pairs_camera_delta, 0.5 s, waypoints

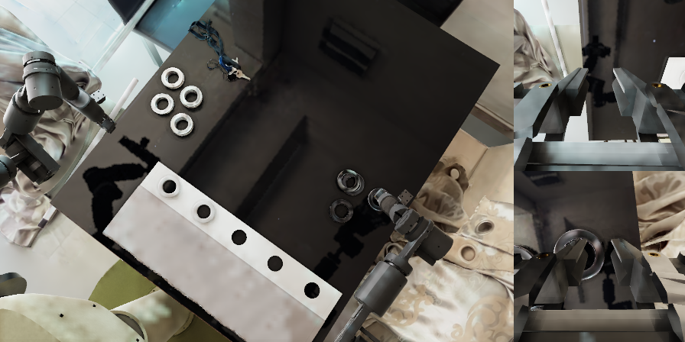R 385 94 1178, 21 -4 98, 72 68 -13, 28. L -425 -131 1136, 2 25 97, 82 55 -15, 29. Camera 1202, 0 -19 -98

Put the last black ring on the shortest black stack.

R: position x=-3 y=-4 z=-24 rotation rx=+0.6 ry=-0.5 rz=+0.5 grip=+3 | L: grip=+2
